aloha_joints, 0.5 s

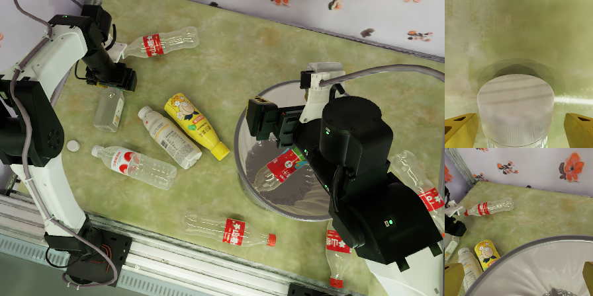R joints 36 82 84 -33 3 16, 353 -53 327, 71 48 -51, 43 -88 -22, 92. L joints 9 128 100 -63 1 5, 417 381 28, -1 -1 -100, 10 -100 1, 65. Camera 135 0 773, 24 6 -97, 26 -97 1
[0.164, 2.226, 1.746, -1.093, 0.011, 0.088, 0.69, 0.637, 1.435, 1.468, -0.568, 0.049, 0.276, 0.99]

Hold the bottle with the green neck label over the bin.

[0.168, 2.226, 1.741, -1.085, 0.011, 0.088, 0.65, 0.637, 1.435, 1.468, -0.568, 0.048, 0.276, 1.00]
